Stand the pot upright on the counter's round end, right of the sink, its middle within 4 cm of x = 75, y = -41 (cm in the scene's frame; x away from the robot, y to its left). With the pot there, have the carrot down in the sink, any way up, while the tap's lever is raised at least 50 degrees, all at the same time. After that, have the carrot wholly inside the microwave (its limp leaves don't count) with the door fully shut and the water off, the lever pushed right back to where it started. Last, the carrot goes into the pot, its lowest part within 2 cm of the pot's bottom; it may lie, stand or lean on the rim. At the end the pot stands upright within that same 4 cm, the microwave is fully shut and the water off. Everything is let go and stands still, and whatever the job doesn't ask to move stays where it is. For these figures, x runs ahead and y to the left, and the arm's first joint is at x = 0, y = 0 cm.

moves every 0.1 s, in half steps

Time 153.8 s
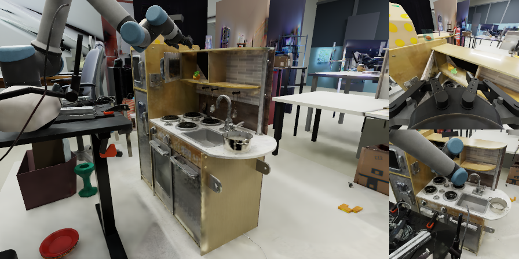C518 R490491563534536587593499464064

R582610640511474498500
R560620640509476499500
R538624633509478499500
R521620618507480500500
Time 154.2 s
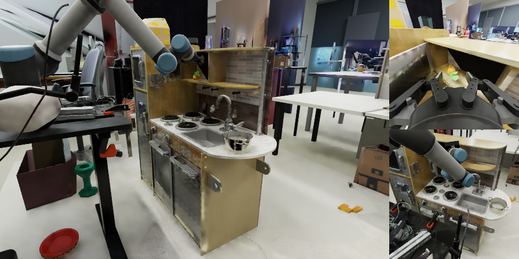C518 R501512588521530593598500479064

R509606600506484501500
R501582577503488501500
R496554548503492501500
R496526522
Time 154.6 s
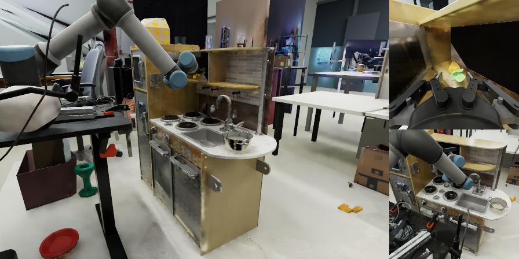C518 R502524600514528595599499486064

R496512508
R497506502
R497506502
R497506502
R497506502
R498506501
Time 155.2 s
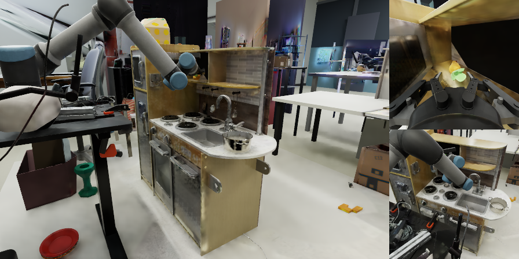C518 R501525601514527595599500486064

R498504501
hold
hold
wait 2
R501502512
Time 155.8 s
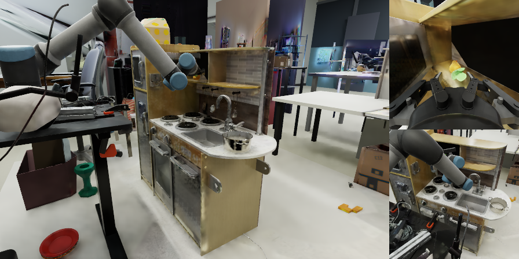C518 R501526601513527595599500486064

R501502523
R501502533
R501502533
R502502532
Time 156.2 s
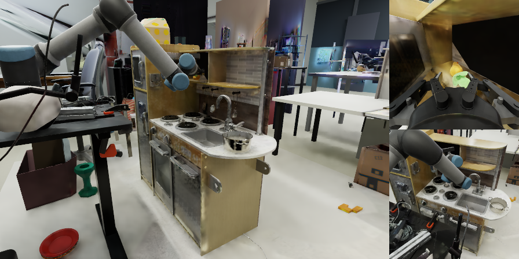C518 R501526606513527595599500486064

R503502522
R505502518
R506502520
R508502523
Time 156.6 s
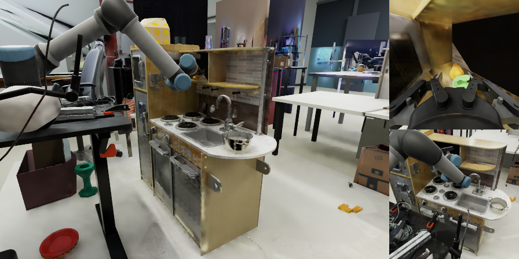C518 R501526610513527595599500486064

R507502522
R507502517
R506502516
R504502514
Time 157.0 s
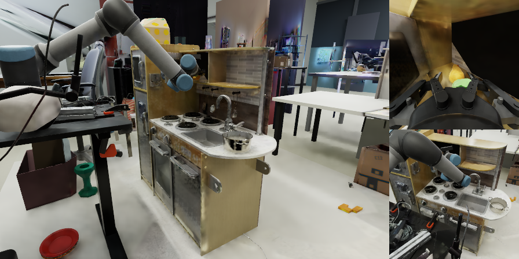C518 R502527613513527595599500486064

R504502514
R506502513
R506502513
R505502511
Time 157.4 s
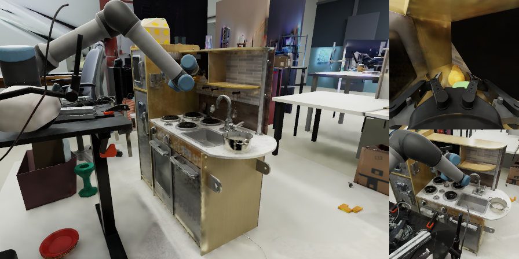C518 R503527616513527595599500486064

R504502509
R504500507
R504500507
R504500507
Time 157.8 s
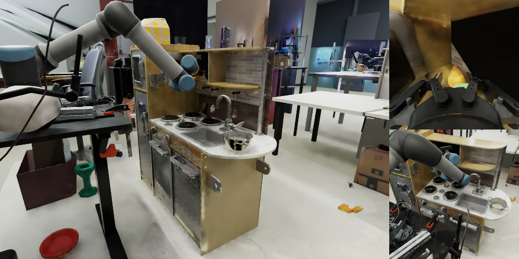C518 R503527617513527595599500486064

R504502507
R504502507
R503502505
R503500505
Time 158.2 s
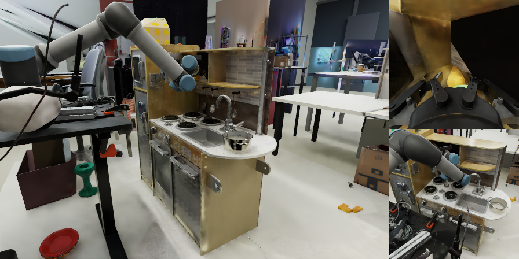C518 R503528618513527595599500486064

R503500505
R504500507
R504502507
R503502505
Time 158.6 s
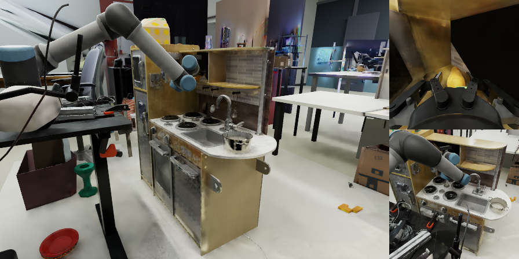C518 R504528619513527595599500486064

R503502505
R503500505
R503500505
hold
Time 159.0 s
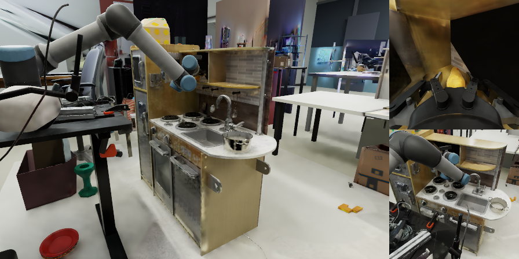C518 R504528620513527595599500486064

hold
hold
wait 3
R502500499500500500460
R502500499500500500460
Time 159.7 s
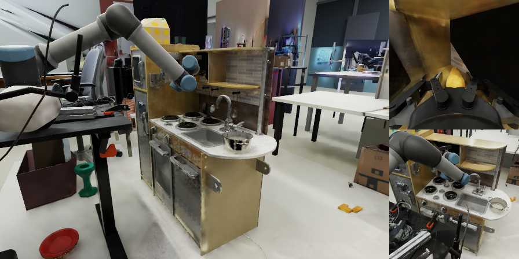C518 R504528620513527595599500486056

R500500500500500500460
R500500500500500500460
R500500500500500500467
R500500500500500500468
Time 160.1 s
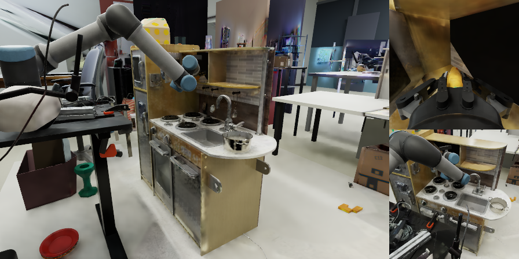C518 R504528620513527595599500486032

R500500500500500500468
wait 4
R495480467515500497490
R489458437529502497490
R484444412538504496490
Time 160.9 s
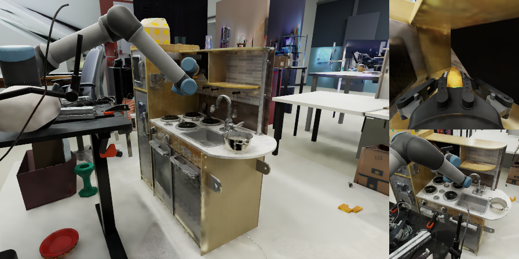C518 R503523613514516598599500485033

R483442410534504497490
R483440403515508497490
R486438399500512500490
R482434397488516503490
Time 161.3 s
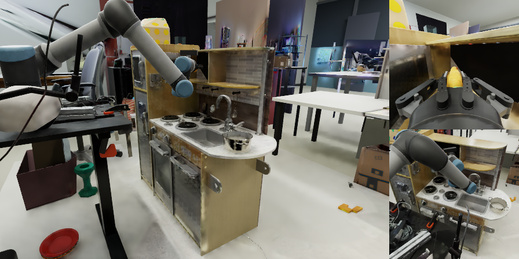C518 R500513596520508598598501480033

R483430398486518504490
R477430400480524506490
R476432403478528507490
R472434408475530509490
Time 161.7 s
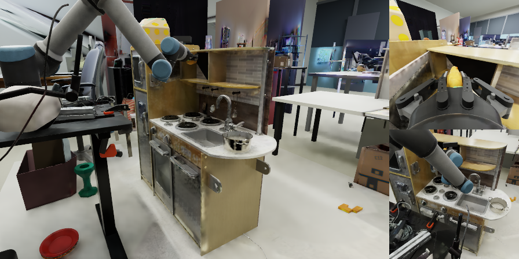C518 R496503580532519593594502467033

R472436411475530509490
R471438413473530511490
R473438412475530509490
R473438412475530509490
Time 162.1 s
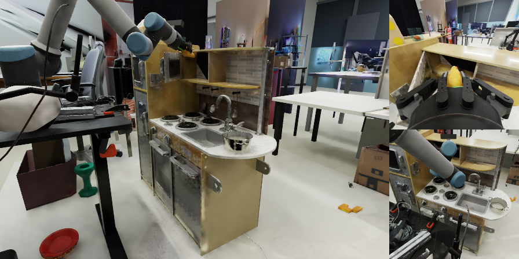C518 R491492562548538579585502448033

R470438412475530509490
R479458444483520507490
R491478475492508503490
R499494498
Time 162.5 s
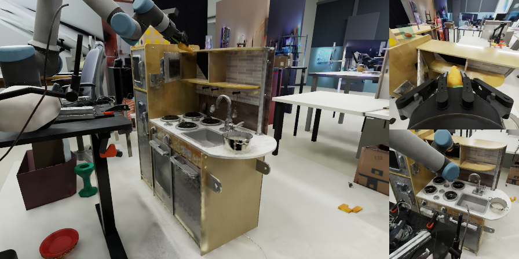C518 R488486554554547570579500439033

R499496498
R499496498
R499494498
R500496500
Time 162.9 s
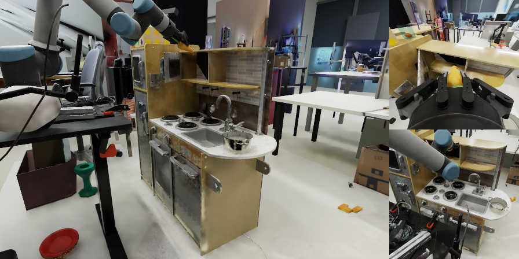C518 R488486553554547570579500439033

hold
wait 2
R519512485498504501490
R570550446494512506490
R636606387487522513490
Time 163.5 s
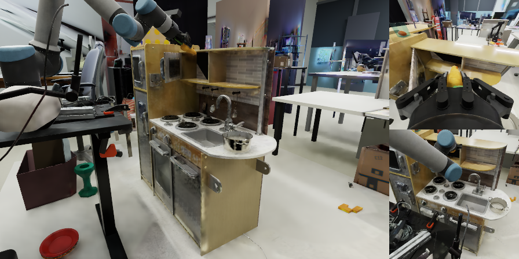C518 R491488550555548568577500437033

R687664327480532521490
R631622372486522514490
R630650346483524518490
R630688310481528522490
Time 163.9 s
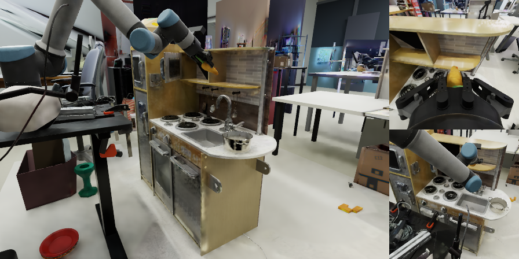C518 R522516520559562551565501424033

R611666332484524520490
R582668335486522519490
R564674330486520522490
R555652352488518518490
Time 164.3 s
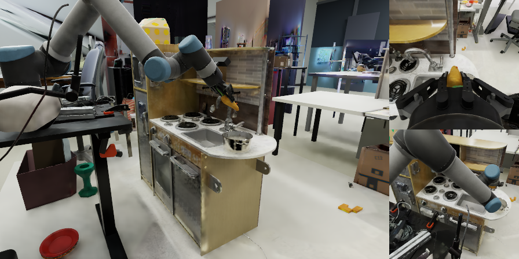C518 R539549487557574535552500415033

R528616390491514516490
R514580428494510509490
R511566440496508508490
R500522486
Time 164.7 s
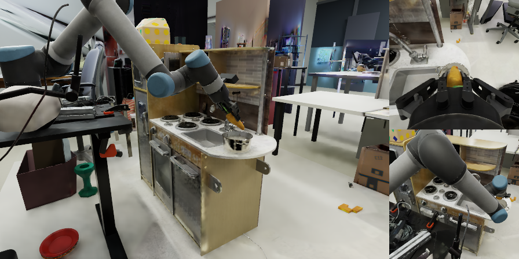C518 R542562475555578529548500412033

R499506498
R499506498
R500506500
R500504500
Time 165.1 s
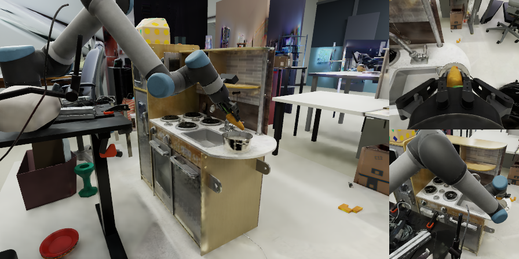C518 R542562474554578530548500412033

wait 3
R500514500
R500526500
R502532499
R503530501
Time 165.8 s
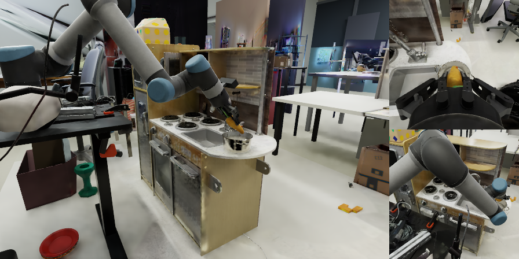C518 R542567474554579530547500412033

R504524499
R503522501
R503518501
R503518501
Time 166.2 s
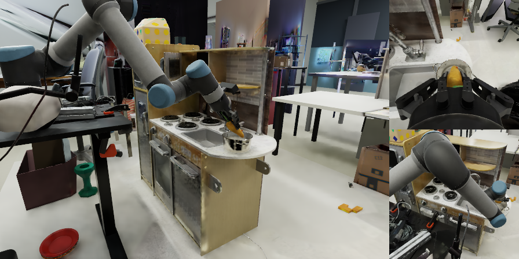C518 R542571474554579530547501412033

R503516501
R503516501
R501514502
R503512501
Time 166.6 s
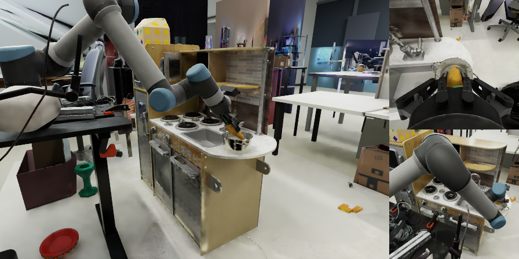C518 R542574474554579530547500412033

R501510502
R503508501
R501508502
R502508503
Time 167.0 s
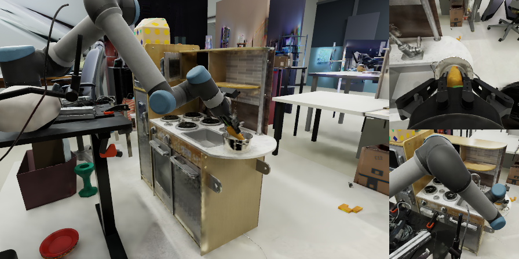C518 R542575474554579530547500412033

R501508502
R501506502
R501506502
R501506502
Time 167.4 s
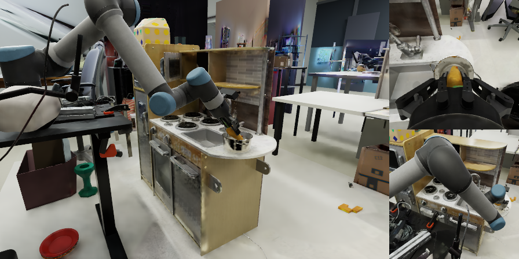C518 R542576474554579530547500412033

R503506501
R501504502
R502504503
R501504502
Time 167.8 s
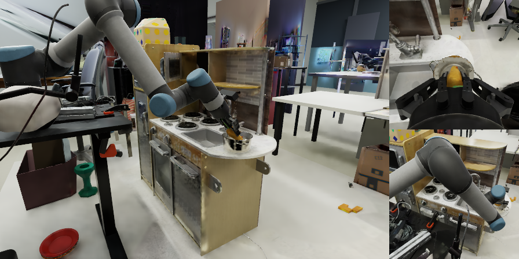C518 R542578474554579530547500412033

R501506502
R501504502
R501504502
R501504502
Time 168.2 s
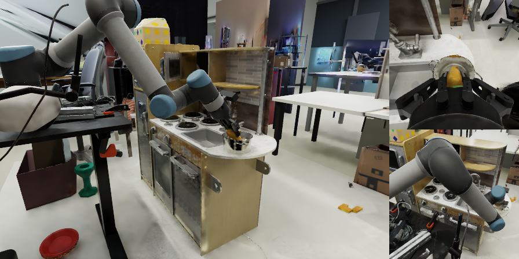C518 R542579475554579530547500412033

R501504502
hold
hold
hold
hold
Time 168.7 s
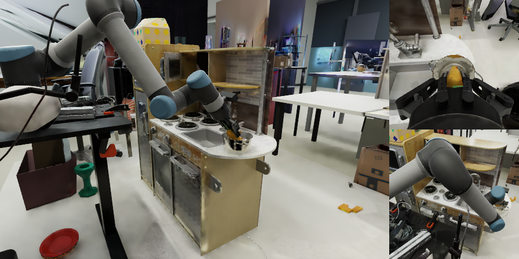C518 R542579475554579530547500412033

R501500502500500500523
R501500502500500500523
R501500502500500500523
R500500500500500500517
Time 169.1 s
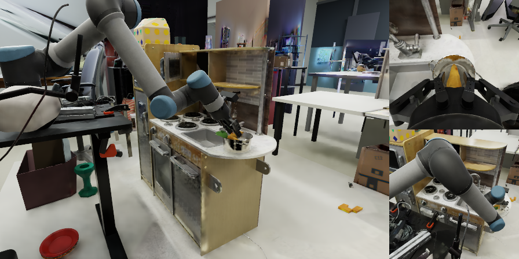C518 R543579475554579530547500412053

R500500500500500500505
hold
hold
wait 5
R490456499
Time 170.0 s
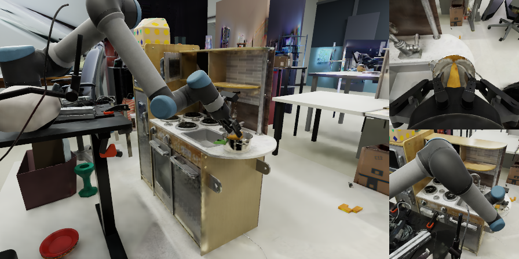C518 R542579475554579530547500412056

R479410497
R454388521501504494495
R438402544502508492495
R423416565504510488489
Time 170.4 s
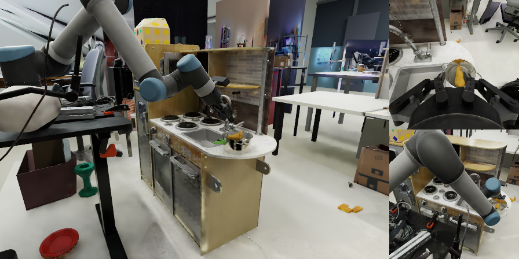C518 R534563480557577529545500411051

R423416568504510488494
R421418569504510488489
R421418569504512488495
R421420569504512488490
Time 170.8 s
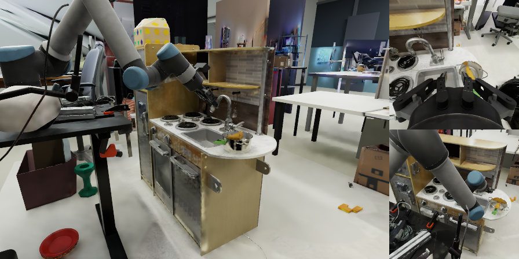C518 R519549492564572526538499408040

R420418570504510488495
R420418570504510488490
R420418570504510488495
R420420570504512488490
